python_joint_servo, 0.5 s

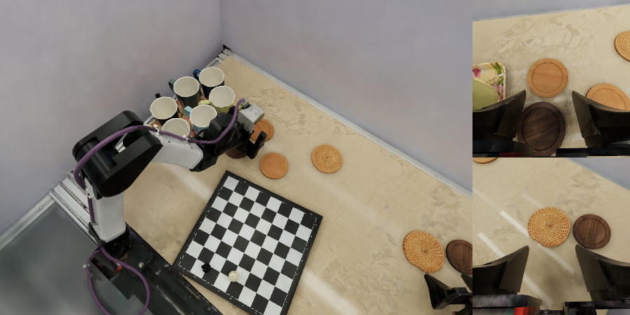R joints -29 119 72 -4 -58 -47, 463 -414 56, 70 57 -42, 63 -77 1, 88. L joints -10 116 53 38 -1 -1, 498 223 36, 89 -14 -43, -15 -99 1, 87. Camera 142 -1 762, 32 27 -91, 62 -78 -1
right.servo_j([-0.514, 2.071, 1.251, -0.063, -1.007, -0.816])
right.gripper.move(0.088)
left.servo_j([-0.169, 2.023, 0.919, 0.664, -0.017, -0.010])
left.gripper.move(0.087)

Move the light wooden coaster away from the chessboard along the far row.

right.servo_j([-0.512, 2.071, 1.282, -0.106, -1.042, -0.831])
right.gripper.move(0.089)
left.servo_j([-0.166, 2.084, 0.920, 0.731, -0.014, -0.001])
left.gripper.move(0.088)
